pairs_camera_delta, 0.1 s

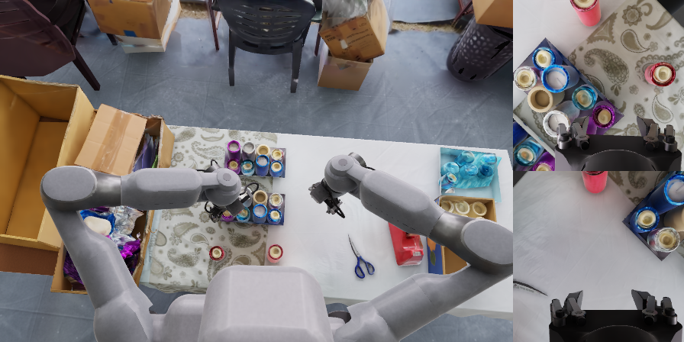R 217 112 1186, -1 36 93, -65 -71 26, 70. L -99 141 1171, -1 37 93, -76 61 -24, 70. Camera 1326, 1 -36 -93

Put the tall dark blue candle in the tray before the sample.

done
